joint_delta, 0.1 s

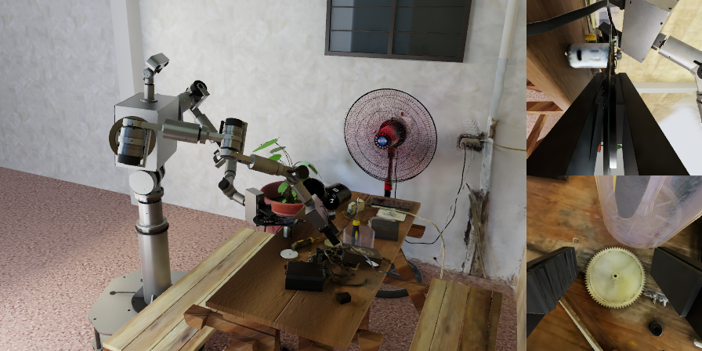R joints -3 80 -16 -25 86 39 50, 709 -202 39, 59 0 -80, 0 -100 0, 72. L joints 37 97 -10 -57 -107 -44 -38, 459 -108 65, 67 -74 1, 0 1 100, 7. Camera 617 -1835 875, -10 93 -34, 99 11 0

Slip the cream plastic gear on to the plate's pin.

R495504498503496496506500 L500495497497494502507494
